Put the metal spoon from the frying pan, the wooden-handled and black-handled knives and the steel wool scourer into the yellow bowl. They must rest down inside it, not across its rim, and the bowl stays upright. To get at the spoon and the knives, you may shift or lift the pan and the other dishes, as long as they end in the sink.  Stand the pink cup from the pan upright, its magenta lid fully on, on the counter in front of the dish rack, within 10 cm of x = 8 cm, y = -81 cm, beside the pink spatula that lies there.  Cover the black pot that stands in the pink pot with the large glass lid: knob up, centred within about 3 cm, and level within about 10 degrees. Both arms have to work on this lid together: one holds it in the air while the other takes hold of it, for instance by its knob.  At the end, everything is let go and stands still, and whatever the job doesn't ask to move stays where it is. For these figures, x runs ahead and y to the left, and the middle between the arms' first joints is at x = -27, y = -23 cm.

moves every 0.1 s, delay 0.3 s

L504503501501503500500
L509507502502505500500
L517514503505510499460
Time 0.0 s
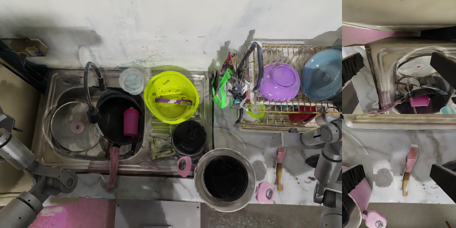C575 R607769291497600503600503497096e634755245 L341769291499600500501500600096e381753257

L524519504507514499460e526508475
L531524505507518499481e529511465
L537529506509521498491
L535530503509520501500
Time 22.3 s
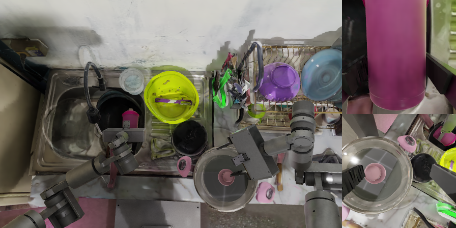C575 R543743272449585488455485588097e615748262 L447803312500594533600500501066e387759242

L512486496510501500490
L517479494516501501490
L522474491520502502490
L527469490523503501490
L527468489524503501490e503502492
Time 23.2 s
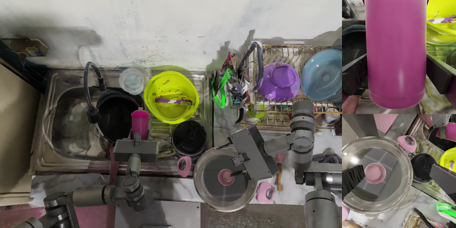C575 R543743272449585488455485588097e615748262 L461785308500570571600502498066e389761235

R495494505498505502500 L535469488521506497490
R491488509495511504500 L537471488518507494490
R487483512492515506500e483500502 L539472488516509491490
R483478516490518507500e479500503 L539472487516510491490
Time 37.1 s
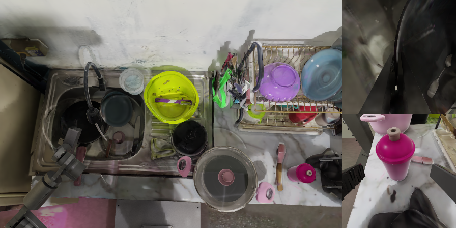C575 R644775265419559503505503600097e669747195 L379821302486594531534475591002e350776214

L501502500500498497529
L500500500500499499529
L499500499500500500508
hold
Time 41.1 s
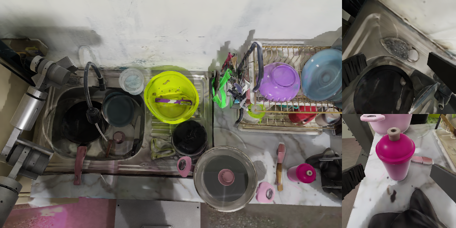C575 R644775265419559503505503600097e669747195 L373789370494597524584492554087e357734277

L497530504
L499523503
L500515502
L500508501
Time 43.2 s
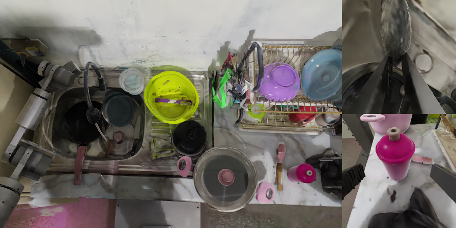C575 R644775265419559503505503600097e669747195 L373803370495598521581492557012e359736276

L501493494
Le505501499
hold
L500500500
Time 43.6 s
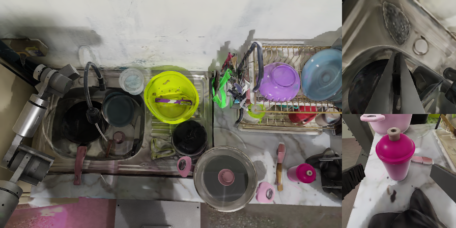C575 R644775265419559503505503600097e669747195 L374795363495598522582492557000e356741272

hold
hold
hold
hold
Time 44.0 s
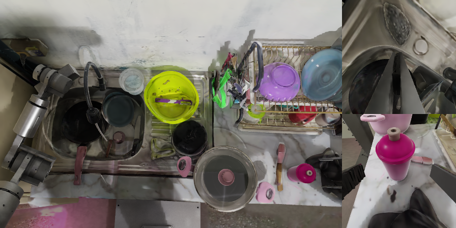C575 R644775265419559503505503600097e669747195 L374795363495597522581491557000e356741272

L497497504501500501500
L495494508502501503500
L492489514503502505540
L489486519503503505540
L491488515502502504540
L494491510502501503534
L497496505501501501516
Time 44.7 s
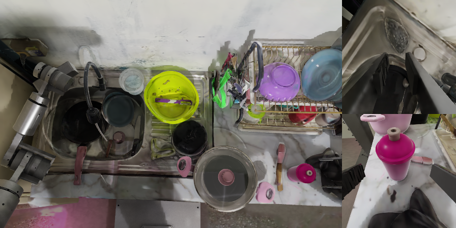C575 R644775265419559503505503600097e669747195 L371792368490596525583494555031e357739274

hold
hold
hold
hold
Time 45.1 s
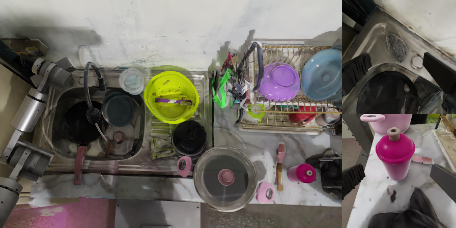C575 R644775265419559503505503600097e669747195 L369789371488595527584496554074e357736276

L500505501
L499511503
L498520504
L498528505
L497529506
L497527506
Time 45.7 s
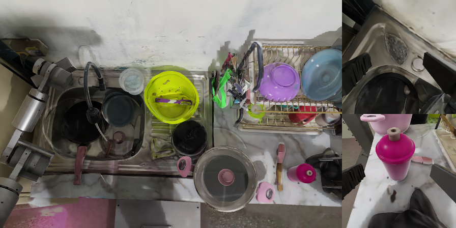C575 R644775265419559503505503600097e669747195 L369793373488595528584495554074e357736276

L498518504
L498511502
L499507502
L500505501
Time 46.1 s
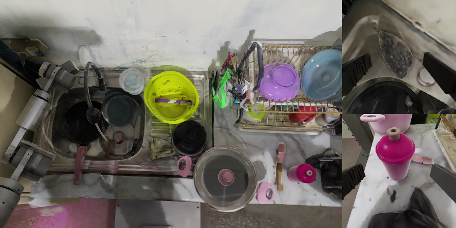C575 R644775265419559503505503600097e669747195 L367804375488595528584495554074e359736276

L500504501
L500503501
L500501500500500500460
L500500500500500500460
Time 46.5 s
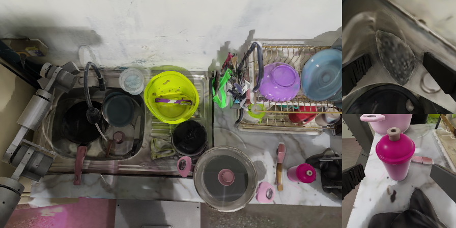C575 R644775265419559503505503600097e669747195 L367807376488595527584496554074e360735276

L500500500500500500460
L500500500500500501460
L500500500500500500460
L501500500500500500460
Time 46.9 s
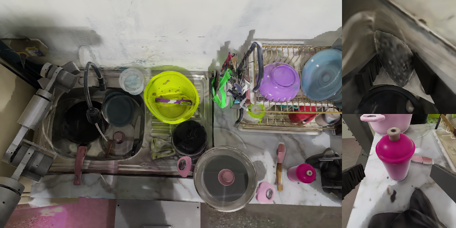C575 R644775265419559503505503600097e669747195 L367808376488595527584495554044e360735277

L501494495
L503488490
L504481484
L505474478
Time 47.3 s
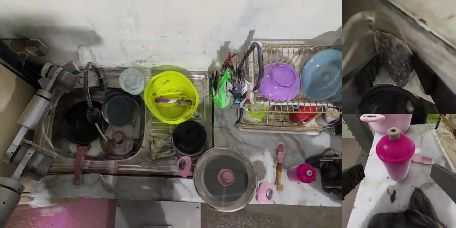C575 R644775265419559503505503600097e669747195 L367807376487595527584496554044e360735276

L504479483
L503486489
L501493495
hold
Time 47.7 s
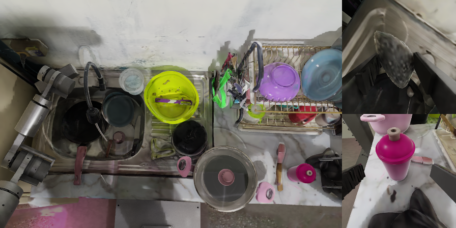C575 R644775265419559503505503600097e669747195 L369799369487595527584496554044e356741273

hold
hold
L501500494500501500490
L503499488500502500490
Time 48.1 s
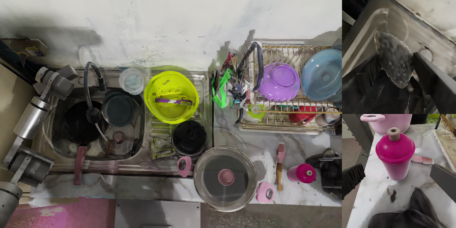C575 R644775265419559503505503600097e669747195 L370795366487595527584496554044e355742271

L506499475499505499490
L508498465498507499490
L509497455497508500490
L511496447497510499490
L512496445497511499490
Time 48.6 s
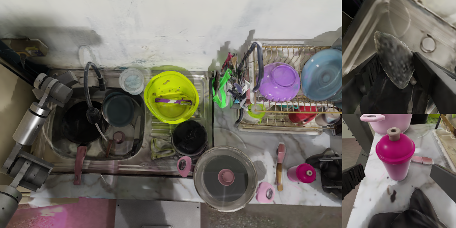C575 R644775265419559503505503600097e669747195 L371794358489596527587496549044e352748266

L512496444497511499490e501523471
L514496445497511499490e504522471
L515496444497511499490
L523495450500513500490
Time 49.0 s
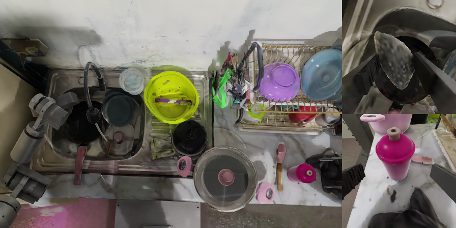C575 R644775264419559503505503600097e669747195 L376792334494597524594497535044e349758255

L531494457502515500490
L540493467504515500490
L547493477507515501490e522508482
L549493481508516501490e524507483
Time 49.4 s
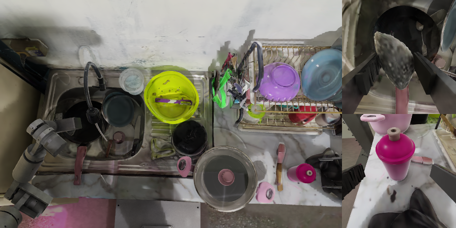C575 R644775264419559503505503600097e669747195 L384789311499597523599497516044e351766243

L550492482508516500490
L552490491508514500490
L554488500508512500490
L554485508507511499490
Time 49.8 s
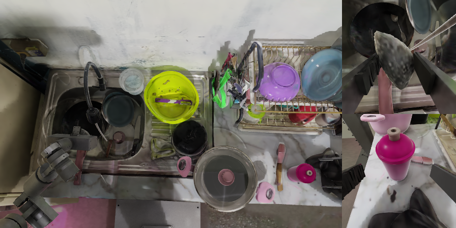C575 R644775264419559503505503600097e669747195 L404786300505594533600498492044e359768237

L554484514506510498490e533490507
L554484516507509498490e534489507
L555484515507509498490
L554484516506509499490
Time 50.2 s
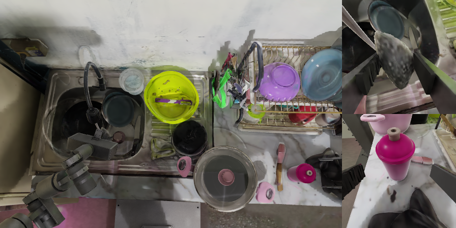C575 R644775264419559503505503600097e669747195 L425781300512591541597499475044e367767238

L553485517506509499490
L552489522504509499490
L552493526502509499490
L549498531501509499490
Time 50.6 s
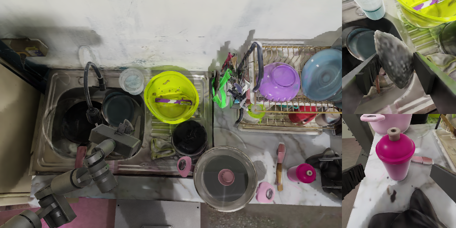C575 R644775264419559503505503600097e669747195 L453774308522585548592499460044e382760243

L546503535499508499490
L545503535499507499490
L543503534499508499490
L534510528499506500490
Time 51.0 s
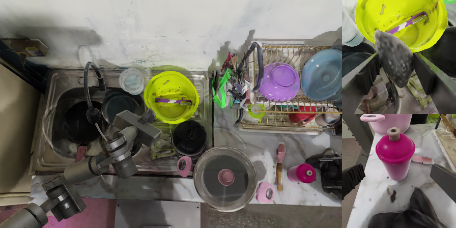C575 R644775264419559503505503600097e669747195 L473772319530583547586499448044e391751250

L525515521499504500490e514474512
L515524512e506487506
L505531509
L503534504
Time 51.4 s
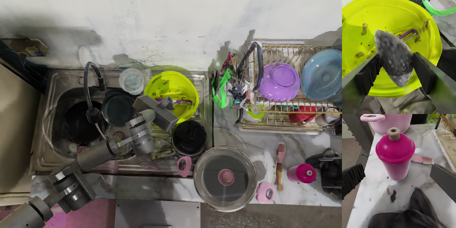C575 R644775264419559503505503600097e669747195 L493777334536584541579496439044e402737258

L503533503
L502526502
L501517500
L501508500500500500521
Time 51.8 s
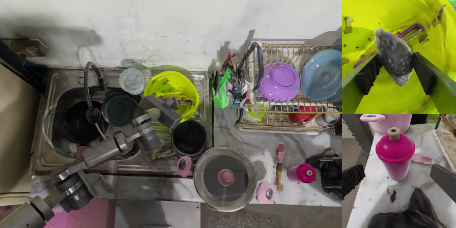C575 R644775264419559503505503600097e669747195 L496790337537584541578496438043e404734258

L500501500500500500521e497498504
L500500500500500500510e497498504
hold
hold
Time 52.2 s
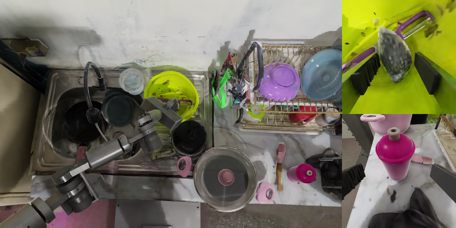C575 R644775264419559503505503600097e669747195 L497796338537584540578496438055e406734256

hold
hold
hold
hold
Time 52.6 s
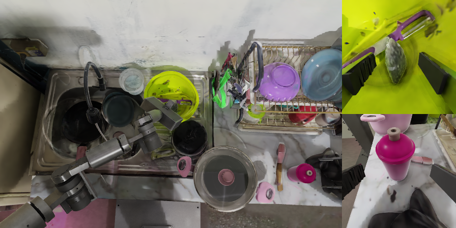C575 R644775264419559503505503600097e669747195 L497796338537584541578496438061e405734257

hold
L499493498
L498486497
L495474495
L492463492
L487462488500498499500
L483464485499496499500
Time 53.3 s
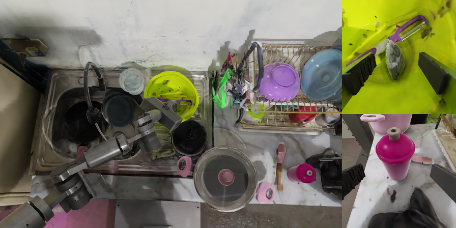C575 R644775264419559503505503600097e669747195 L497793337537584540578496438061e404734258

L475480479497491499468e479513503
L468493474497487497468e476521496
L462501470496485497491
L460505466494483497500
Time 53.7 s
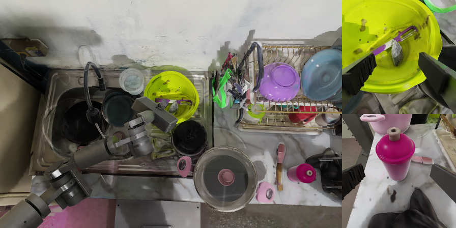C575 R644775264419559503505503600097e669747195 L489776330535584541582494443049e397738260

L459508467495484498500
L457510469495485499500
L454517474494488502500
L452524479493490505500
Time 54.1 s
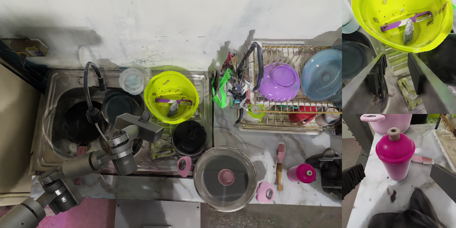C575 R644775264419559503505503600097e669747195 L472776317528586543593488465029e387749255

L451528483494492506500
L451530485494494507500
L452534487492497508500
L455537489492500507500e477514486
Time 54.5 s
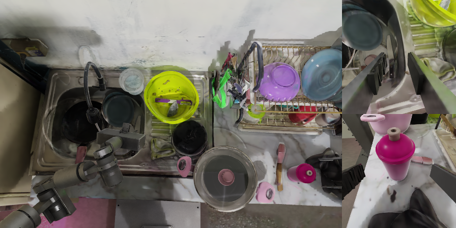C575 R644775264419559503505503600097e669747195 L453783307517590539598489483029e380758248

L461540492491506506500e477511489
L468543494488512506500
L474537498490511505500
L479531499492509504500
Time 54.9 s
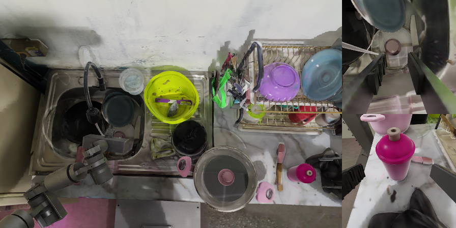C575 R644775264419559503505503600097e669747195 L430800301505596528599499485029e368764242

L485522499494507503500
L491513500497504501500
L496506500
hold
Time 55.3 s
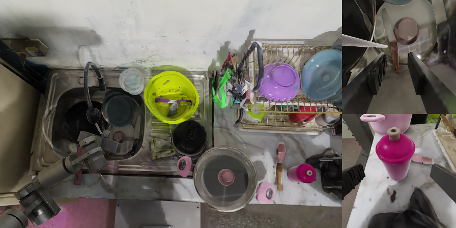C575 R644775264419559503505503600097e669747195 L421814300501599514595503470029e360765243

hold
hold
L500507500
L500513501
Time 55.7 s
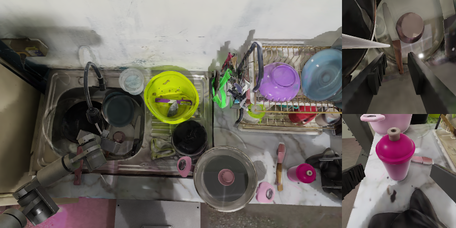C575 R644775264419559503505503600097e669747195 L418817300501599512594503467029e358765243

L499524502499502500500
L499533503
L499527502
L499519501500501500500
L500512500
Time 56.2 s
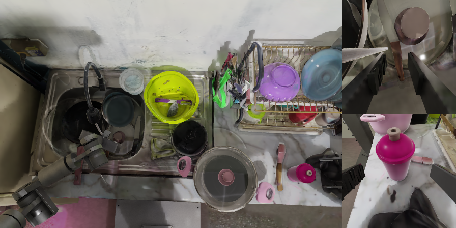C575 R644775264419559503505503600097e669747195 L419826301501599511594502465029e357766242

L499508500
L500505501
L500503500
L500502500500500500480
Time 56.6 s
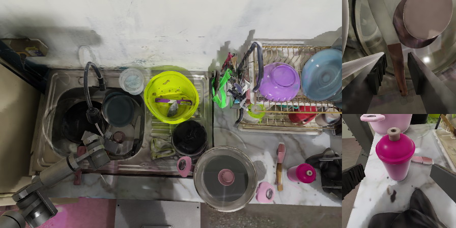C575 R644775264419559503505503600097e669747195 L418833301502599511593502464029e357766241

L500501500500500500480
L500500500500500500493
L500500500500500500493
L500500500500500500493
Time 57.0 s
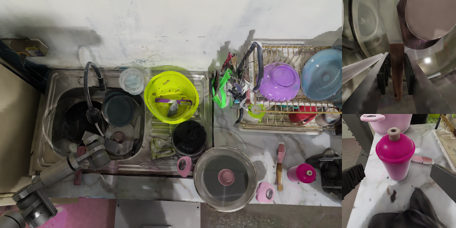C575 R644775264419559503505503600097e669747195 L418835301502599511593502465017e357767240

L501495499500501500490
L503490497501502500490
L506481497501503501490
L508474497500505501490
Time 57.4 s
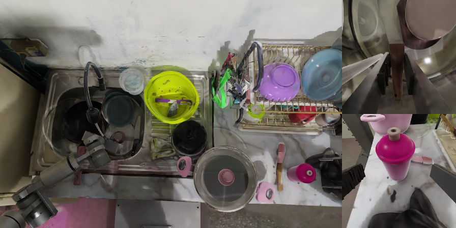C575 R644775264419559503505503600097e669747195 L418834301502599511593502464017e357766241

L511471501498505500490
L511471504497504501490e519492512
L509479504498502501490e516494507
L507487502499501500490
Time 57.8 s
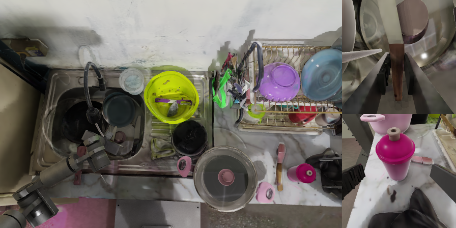C575 R644775264419559503505503600097e669747195 L421825300501599511591504459017e359765242

L503494501
hold
hold
hold
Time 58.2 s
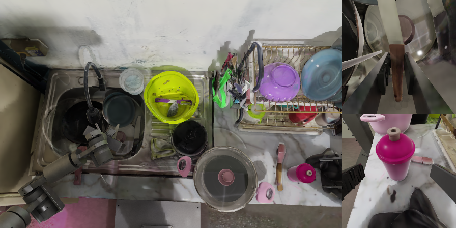C575 R644775264419559503505503600097e669747195 L424818301500600508590504456017e364763246

L503494501501499499490
L506489501503498499490
L512480503507496498490
L518471504510495497490
L524463504513494496490
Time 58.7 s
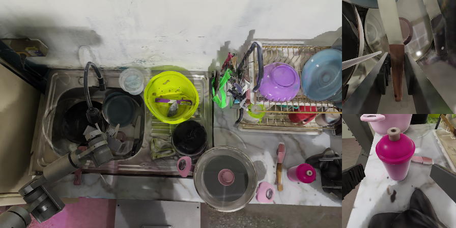C575 R644775264419559503505503600097e669747195 L425816301501600509590503457017e365763246

L528457505515493495490
L532456505513495495490
L536455506511498495490
L542458508507503494490
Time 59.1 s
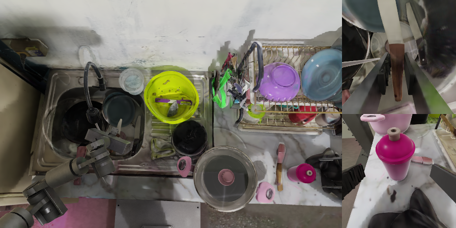C575 R644775264419559503505503600097e669747195 L432803303504597524593505464017e368763245

L547462509503507494490e532482510
L547468517503510495490e529479513
L548474523503512495490
L544483531505512497490
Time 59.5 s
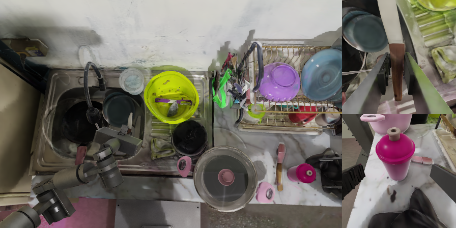C575 R644775264419559503505503600097e669747195 L451782306513591540594502466017e380757248

L542489536506513498490
L541491537505514499490
L540492538506513499490
L538493535506512499490
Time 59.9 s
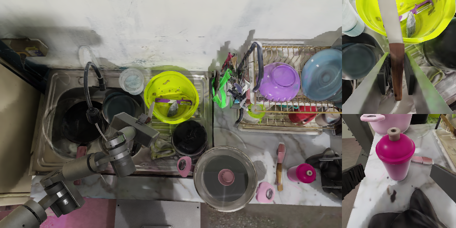C575 R644775264419559503505503600097e669747195 L472773317526587541586499448017e391747255

L536493533505512499490
L527503526504509499490e511476511
L518514518502506500490e507485506
L510525512501503500490
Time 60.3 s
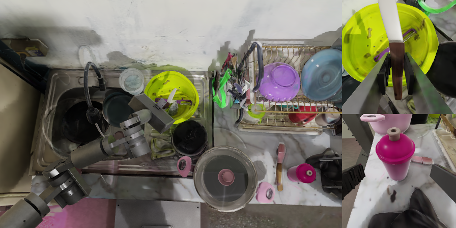C575 R644775264419559503505503600097e669747195 L490770333537583542573502432017e397736261

L505532506
L502536503
L502535503
L502526502
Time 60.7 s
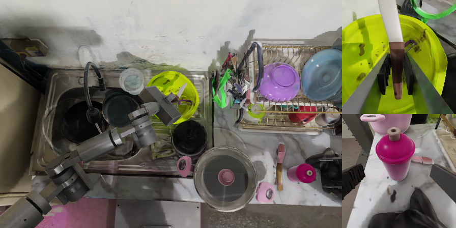C575 R644775264419559503505503600097e669747195 L498778341541581542567503426017e401730263

L501518500
L501509500500500500516
L500502500500500500516e497496505
Le496496505
